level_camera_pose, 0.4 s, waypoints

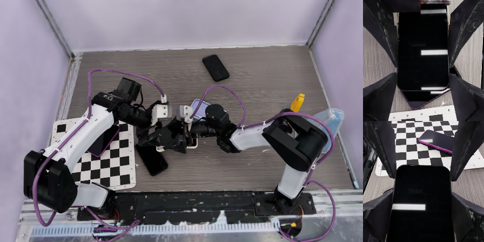R -84 822 413, -99 10 -2, -2 0 100, 75. L -107 796 414, 72 70 -1, 1 -2 -100, 71. Camera 948, -3 86 50, 100 4 0
R479706353401510498498500600075 L473699354572570499501498400071

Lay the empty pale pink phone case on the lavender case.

R481706353401512497498502600073 L472699354572570501502499400060
